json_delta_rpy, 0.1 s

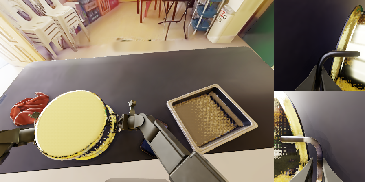R 479 78 17, 13 76 -64, 12 -65 -75, 15. L 444 371 26, 34 -69 -64, 12 -64 76, 7. Camera 322 -28 564, 55 3 -84, 0 -100 -3

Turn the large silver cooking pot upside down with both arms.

{"right": {"position": {"x": 0.0, "y": -1.0, "z": 0.2}, "grip": 0.26}, "left": {"position": {"x": 0.2, "y": 0.4, "z": 0.1}, "grip": 0.00}}
